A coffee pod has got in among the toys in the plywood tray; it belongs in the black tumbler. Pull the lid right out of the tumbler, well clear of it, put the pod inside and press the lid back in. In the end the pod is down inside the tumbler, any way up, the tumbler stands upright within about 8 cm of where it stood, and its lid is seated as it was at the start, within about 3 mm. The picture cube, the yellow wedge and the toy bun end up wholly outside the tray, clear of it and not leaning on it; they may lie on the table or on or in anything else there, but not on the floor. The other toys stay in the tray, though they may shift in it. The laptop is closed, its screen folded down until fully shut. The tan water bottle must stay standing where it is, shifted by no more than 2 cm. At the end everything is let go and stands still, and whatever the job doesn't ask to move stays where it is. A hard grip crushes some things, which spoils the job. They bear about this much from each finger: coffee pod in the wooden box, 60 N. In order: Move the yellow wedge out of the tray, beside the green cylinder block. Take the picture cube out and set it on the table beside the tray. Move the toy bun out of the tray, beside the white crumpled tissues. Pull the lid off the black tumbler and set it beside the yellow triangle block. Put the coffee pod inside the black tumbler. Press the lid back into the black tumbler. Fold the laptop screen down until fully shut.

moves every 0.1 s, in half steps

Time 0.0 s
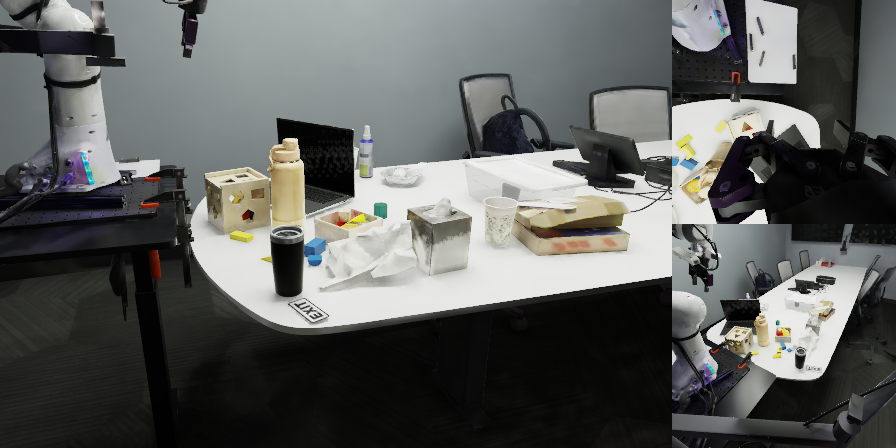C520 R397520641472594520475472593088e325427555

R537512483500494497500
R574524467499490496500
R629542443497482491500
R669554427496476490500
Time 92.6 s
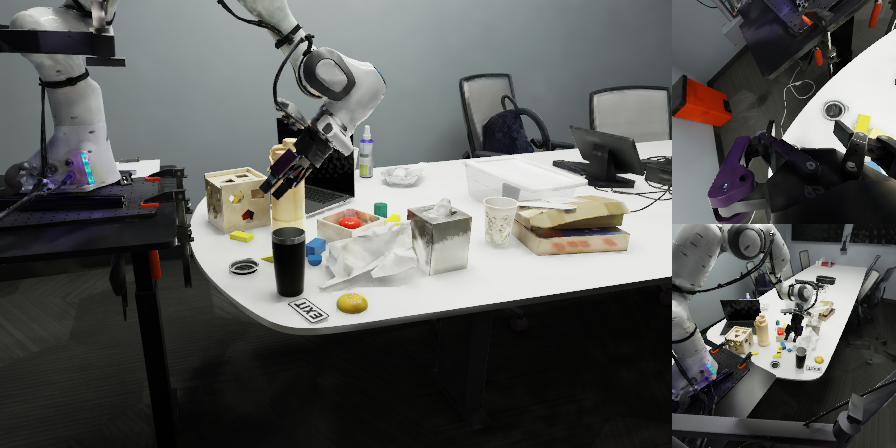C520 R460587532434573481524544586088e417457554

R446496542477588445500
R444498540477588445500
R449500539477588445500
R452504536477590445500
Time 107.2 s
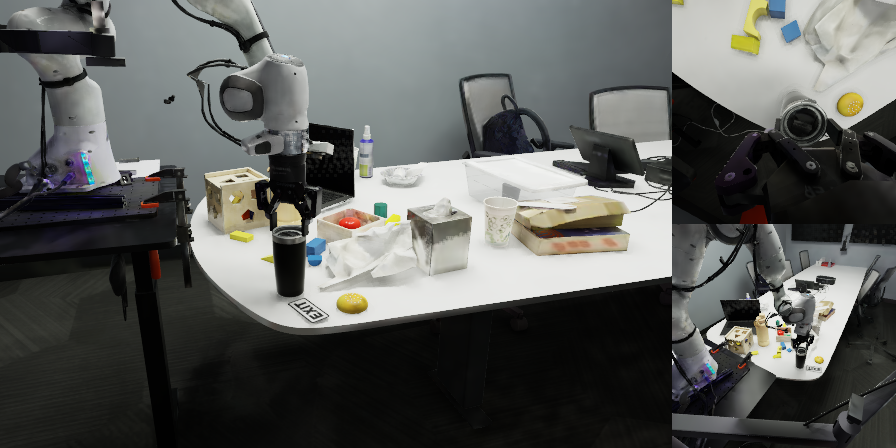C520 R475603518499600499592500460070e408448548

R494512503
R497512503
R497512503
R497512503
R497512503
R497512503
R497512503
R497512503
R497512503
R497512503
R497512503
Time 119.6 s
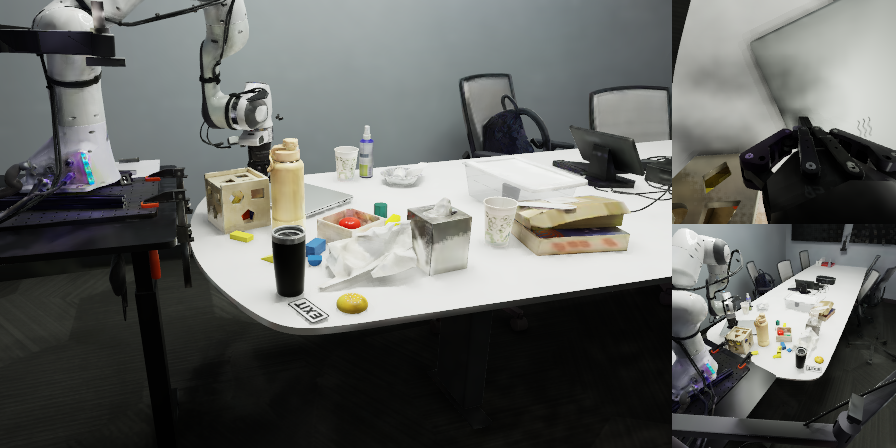C520 R441630673501600500589499545008e409470616

R499366499500500500540
R493332493499500501540
R485332481497500503540
R478344471496500504540
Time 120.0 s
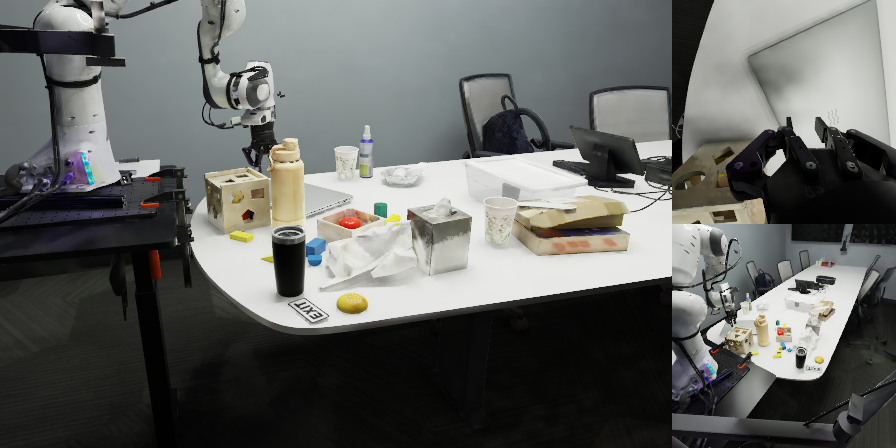C520 R444613676503600502590496544044e406460611

R474380467496498507540
R469412466496498507539
R469444469497498506530
R471462473497496506521
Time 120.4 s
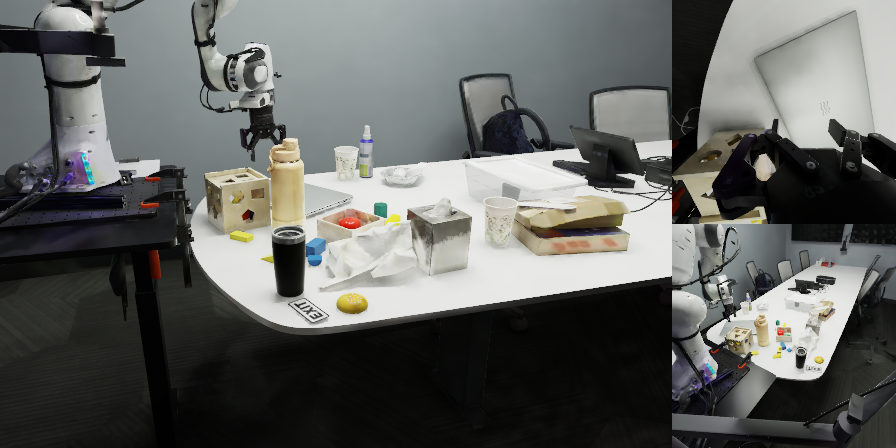C520 R443603675504600501590496543081e403452606

R472472474497496506512
R476474479499496507500
R478472480499498507500
R479472481497498506500
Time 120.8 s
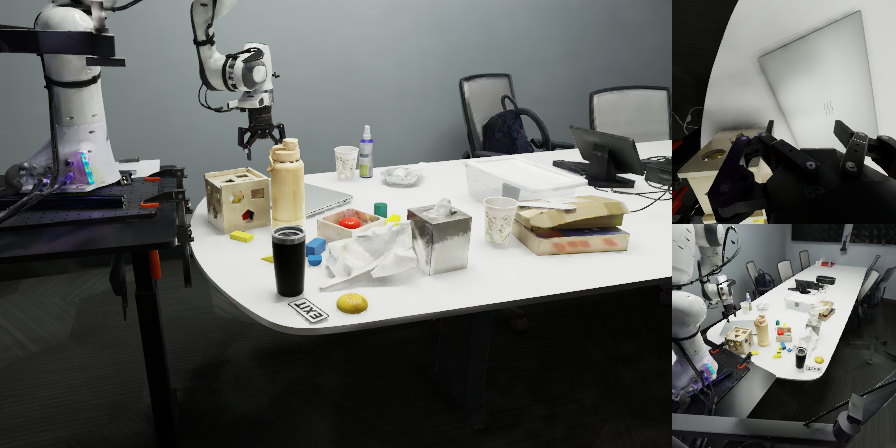C520 R442603674502600500590498544088e403452606

R483472483
R487476487
R493486493
R497494497
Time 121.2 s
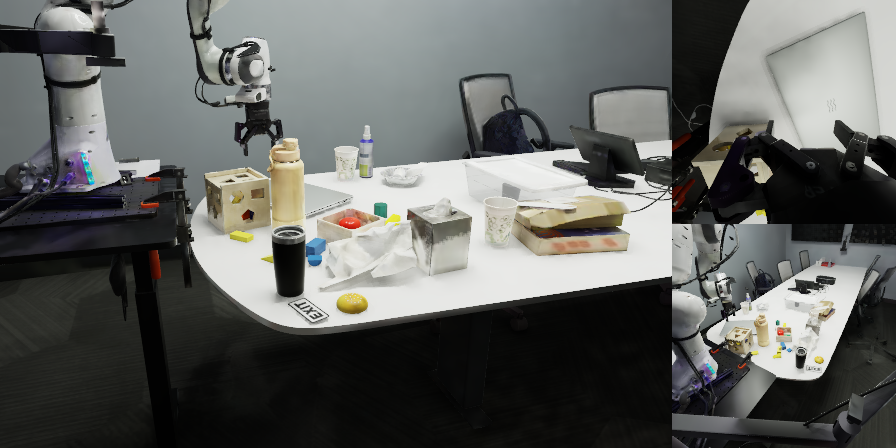C520 R440599672501600499589500545088e401449604

hold
R503506503
R503506503
R504506504
R504506504
R503506506
R503506506
R503506506
R503506506
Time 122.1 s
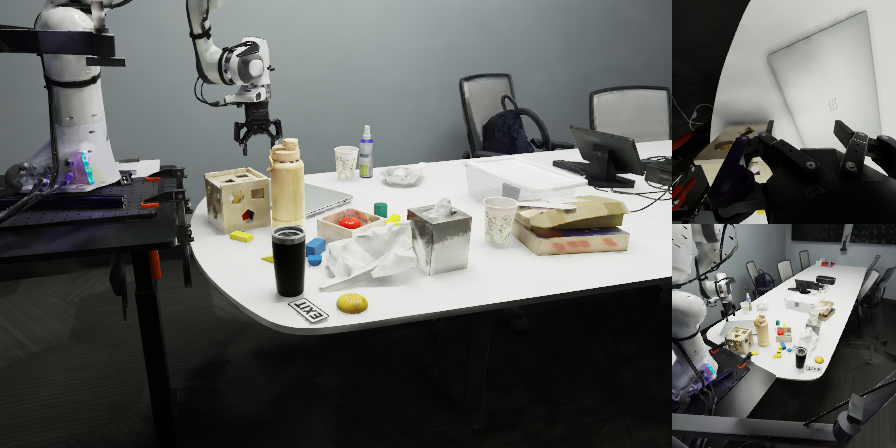C520 R440599672501600499589500545088e400448604

R504504504
R506502506
R504502504
R503500503
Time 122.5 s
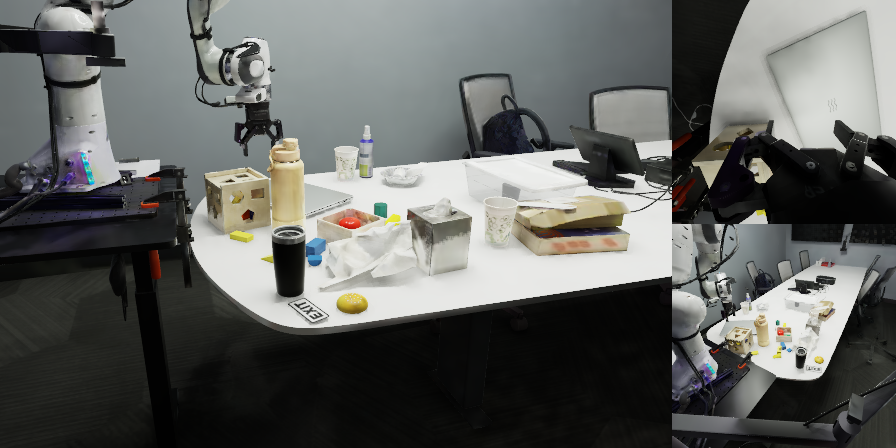C520 R440599672501600499590500545088e401449604

hold
hold
hold
hold
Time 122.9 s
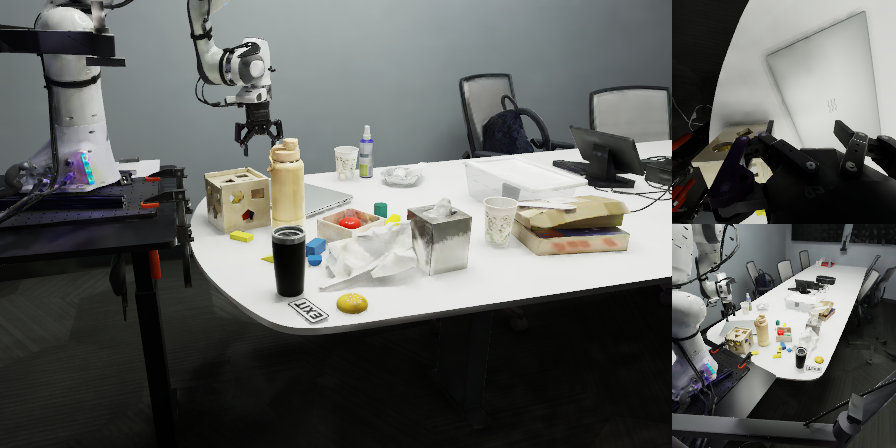C520 R440599672501600499590500544088e401449604

hold
hold
hold
hold
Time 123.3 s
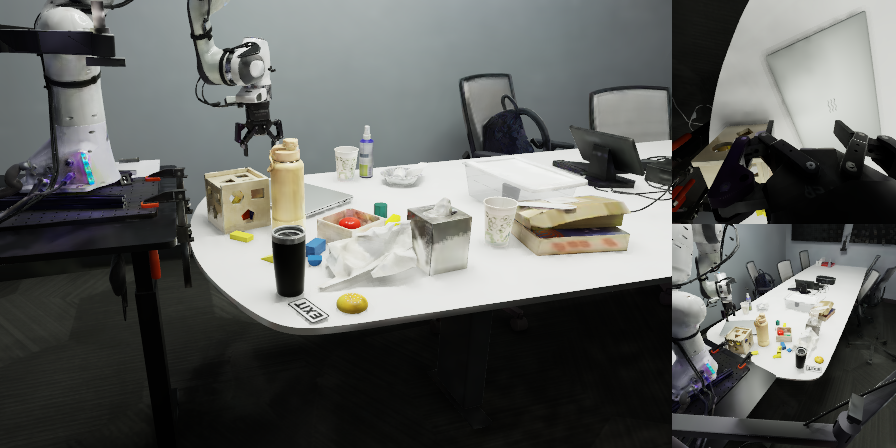C520 R440599672501600499590500544088e401449604

hold
hold
hold
hold
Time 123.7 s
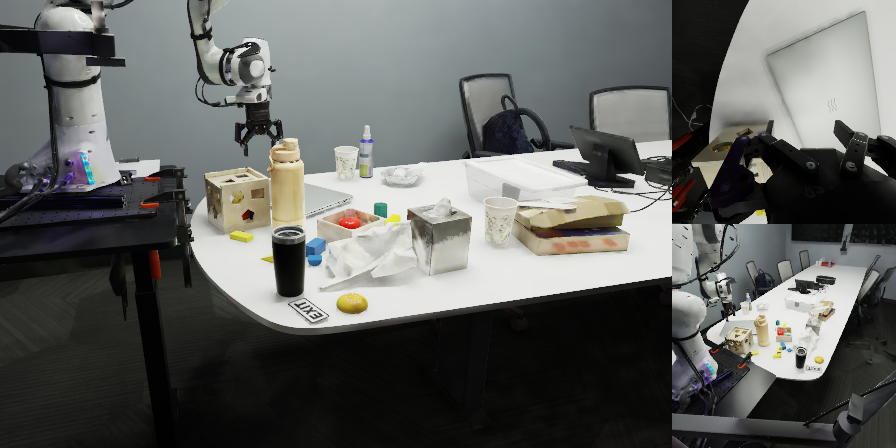C520 R440599672501600499590500544088e401449604

done
